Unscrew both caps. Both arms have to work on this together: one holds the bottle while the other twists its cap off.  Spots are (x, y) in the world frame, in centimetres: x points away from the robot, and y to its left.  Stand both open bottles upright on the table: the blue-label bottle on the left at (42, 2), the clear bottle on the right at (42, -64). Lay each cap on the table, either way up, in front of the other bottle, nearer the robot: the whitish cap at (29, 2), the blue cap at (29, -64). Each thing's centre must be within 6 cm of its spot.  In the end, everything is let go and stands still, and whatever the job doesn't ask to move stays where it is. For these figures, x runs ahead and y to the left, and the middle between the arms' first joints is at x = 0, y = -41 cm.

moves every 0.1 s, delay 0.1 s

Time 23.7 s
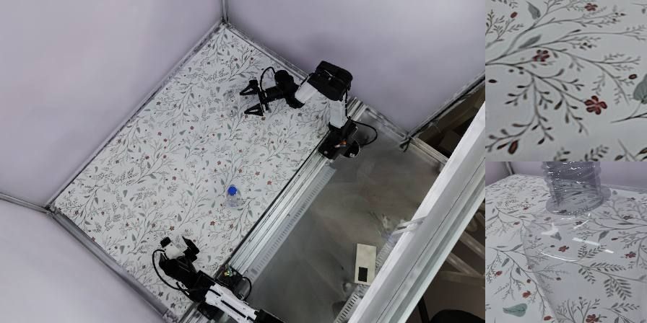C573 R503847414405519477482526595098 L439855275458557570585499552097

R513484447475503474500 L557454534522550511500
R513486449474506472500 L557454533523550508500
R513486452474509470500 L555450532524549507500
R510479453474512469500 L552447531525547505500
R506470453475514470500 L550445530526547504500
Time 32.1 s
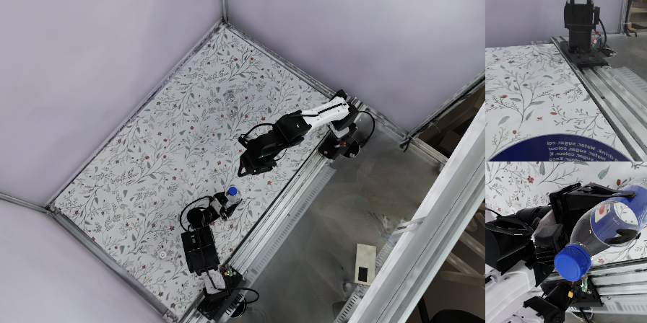C573 R504798326449580469577558526054 L497848319580506560560499420050

L500502499499500500492
L498500502498497500492
L496499504497494500490
L490493506498487502490
L486487507499481504490
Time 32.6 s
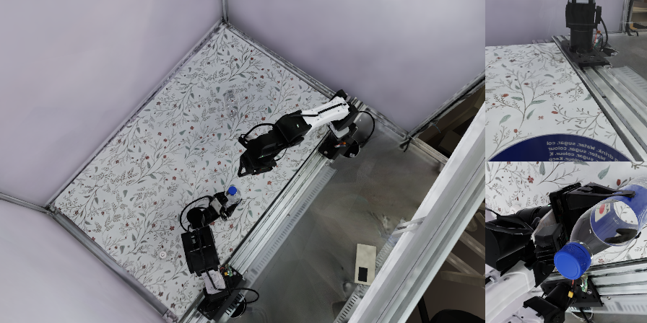C573 R504798326449580469577558526054 L497848319578507562562497422049

L480477506503473508490
L475467506507467513490
L472463503511462517490
L470466501512460519490
L469476498510458519490
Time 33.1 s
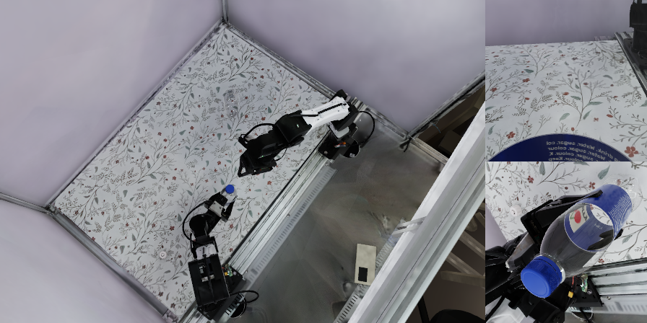C573 R504798326449580469577558526054 L491839320555511583583509445049

L466483497508457519490
L466486496507457519490
L464485494507458519490
L464483493507458518490
L464479491508458517490
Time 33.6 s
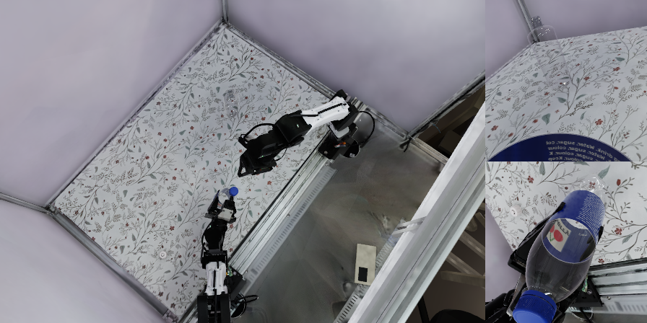C573 R504798326449580469577558526054 L485834318513512598593533484049

L466480489508458516490
L467481487508458514490
L470490487506461513490
L474497488504463512490
L479501491503469510490
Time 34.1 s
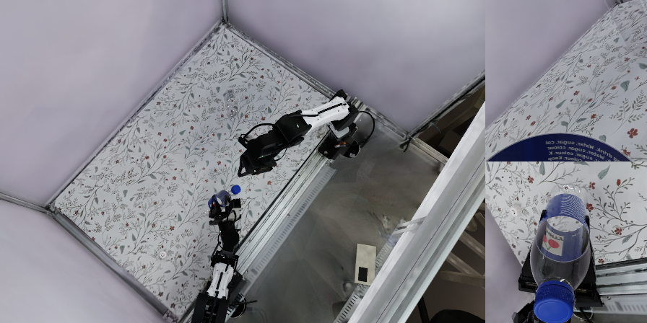C573 R504798326449580469577558526054 L480837316469512594581556519049

L484500492504473508490
L487492496507480505490
L492486499509485502490
L494478502511490499490
L497474503513493496490
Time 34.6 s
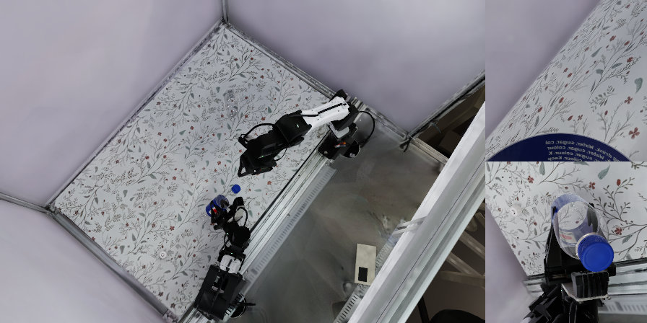C573 R504798326449580469577558526054 L476845313449513585566569529049

L498474504513495496490
L500477504512497496490
L501478505511498496490
L501479505510498496490
L501482504509499496490
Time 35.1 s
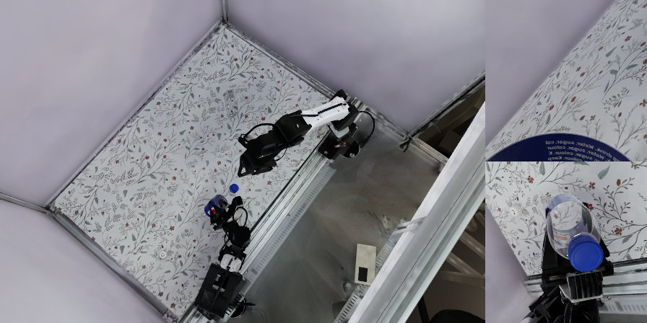C573 R504798326449580469577558526054 L475842314446510584566567534049

L501486503507499496490
L500491501505500497490
L500495500503500498490
L500496500
L500498500
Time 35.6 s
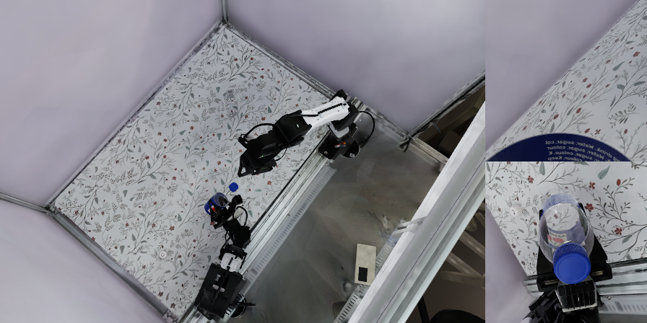C573 R504798326449580469577558526054 L475839314446507584567564538049

hold
hold
hold
hold
hold
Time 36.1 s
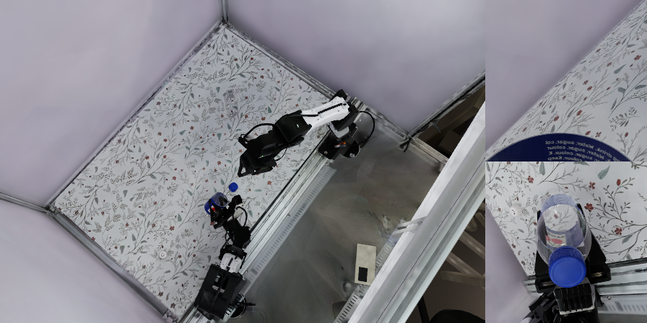C573 R504798326449580469577558526054 L475838314446506584567563539049

hold
R494501496499500502500
R487502492498500505500
R481515487498500504500
R476528483499500503500
